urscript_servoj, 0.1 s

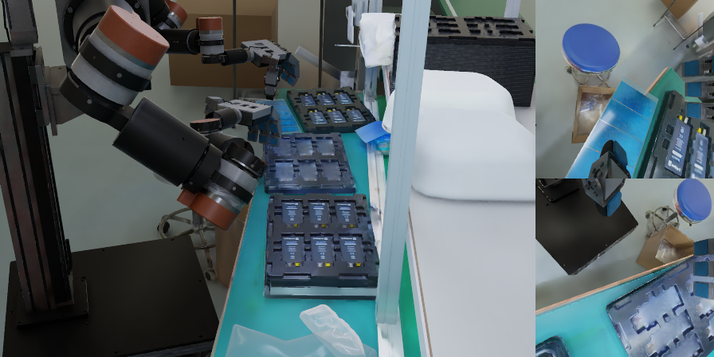R joints 142 -75 -19 99 -41 -44 -76, 361 -53 88, -17 -4 -99, -94 -29 17, 126, tips -101 -37 149, -153 -187 136, -125 -205 133, -96 -224 131. L joints -120 -77 -37 92 49 -84 115, 601 385 73, -13 17 -98, 53 84 8, 111, tips -103 45 145, -138 175 141, -109 193 139, -76 202 138. Torso joints 510. Base. Camera 6 -1655 872, 24 85 -47, 96 -27 0
servoj([2.4852, -1.3095, -0.3261, 1.7276, -0.7241, -0.7721, -1.3277]) # right
rq_move(28) # right
set_thumb([-0.101, -0.037, 0.149]) # right
set_index([-0.153, -0.187, 0.136]) # right
set_middle([-0.125, -0.205, 0.133]) # right
set_ring([-0.096, -0.224, 0.131]) # right
servoj([-2.0907, -1.3379, -0.6387, 1.6067, 0.8633, -1.4602, 2.0066]) # left
rq_move(60) # left
set_thumb([-0.103, 0.045, 0.145]) # left
set_index([-0.138, 0.175, 0.141]) # left
set_middle([-0.109, 0.193, 0.139]) # left
set_ring([-0.076, 0.202, 0.138]) # left
set_torso([0.510])
set_base([0.000, 0.000, 0.0000])

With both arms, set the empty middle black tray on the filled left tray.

servoj([2.4557, -1.4265, -0.3316, 1.6592, -0.6652, -1.0390, -1.4220]) # right
rq_move(38) # right
set_thumb([-0.101, -0.038, 0.148]) # right
set_index([-0.149, -0.181, 0.138]) # right
set_middle([-0.121, -0.199, 0.136]) # right
set_ring([-0.092, -0.217, 0.133]) # right
servoj([-2.1023, -1.3385, -0.5505, 1.6537, 0.8170, -1.3211, 2.0374]) # left
rq_move(56) # left
set_index([-0.137, 0.175, 0.141]) # left
set_middle([-0.109, 0.192, 0.140]) # left
set_ring([-0.076, 0.201, 0.138]) # left
